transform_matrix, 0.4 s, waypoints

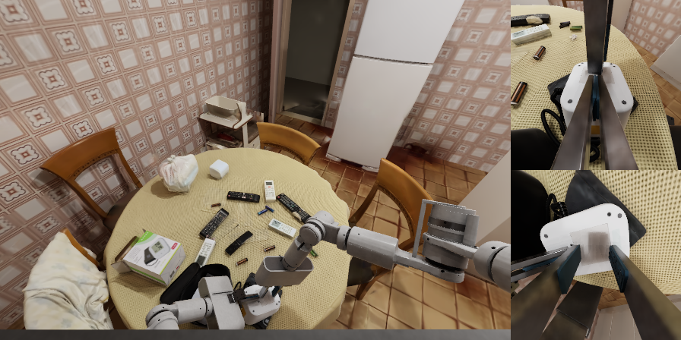R 339 -43 69, -12 32 -94, 16 -93 -33, 36. L 323 4 72, 33 -72 -61, -91 -42 0, 0. Base. Camera 56 -1 879, 75 0 -66, 0 -100 0
right matrix: 0.979 0.162 -0.120 0.339 0.192 -0.929 0.318 -0.043 -0.060 -0.334 -0.941 0.069; gripper: 0.036
left matrix: 0.255 -0.908 0.331 0.323 -0.550 -0.418 -0.723 0.004 0.795 0.003 -0.606 0.072; gripper: 0.000
base: 0.000 0.000 0.000

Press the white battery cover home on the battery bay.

right matrix: 0.911 0.397 -0.114 0.339 0.412 -0.855 0.317 -0.037 0.029 -0.335 -0.942 0.068; gripper: 0.029
left matrix: 0.256 -0.908 0.331 0.323 -0.550 -0.418 -0.723 0.004 0.795 0.003 -0.607 0.072
